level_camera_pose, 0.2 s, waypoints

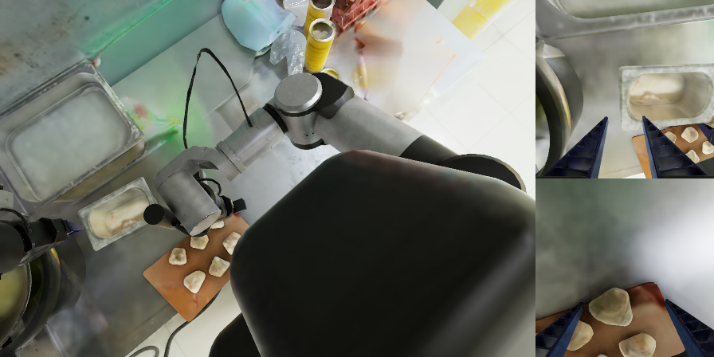R -137 771 52, 0 100 0, 94 0 33, 103. L -439 634 10, 3 97 22, 85 -14 51, 45. Camera 784, 0 98 21, 100 0 0
R466693263500600500594500533103 L390658252503597522585486551045

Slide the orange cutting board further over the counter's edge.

R466693263500600500594500534103 L390659252503597522585486551044
